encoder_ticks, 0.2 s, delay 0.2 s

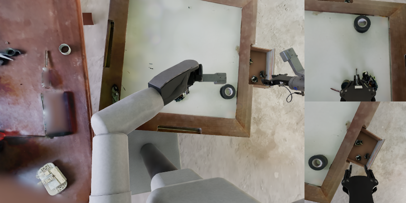R joints 100 83 -127 -81 66 45 18, 394 -556 86, 25 -9 -96, 25 -96 15, 49. L joints -70 -4 105 -58 -39 43 -39, 405 -145 14, -2 -27 -96, -100 9 0, 5. Camera 311 172 849, 3 -18 -98, -10 -98 17
3187,2996,601,1127,2794,2558,2254,49,1249,2005,3237,1390,1599,2538,1602,5

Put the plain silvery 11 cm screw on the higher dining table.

3187,2996,601,1127,2794,2558,2254,50,1194,2041,3209,1306,1580,2598,1590,0
